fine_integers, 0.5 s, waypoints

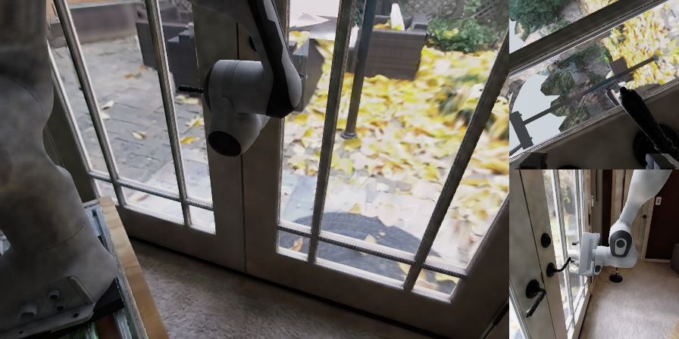R 540 181 231, 79 61 5, -24 38 -89, 71. Camera 81 -498 560, 42 69 -59, 85 -52 -1
54046,18117,23059,-11828,9695,-3591,7149

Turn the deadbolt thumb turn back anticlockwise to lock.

51548,23614,29765,-7881,13691,2027,7364
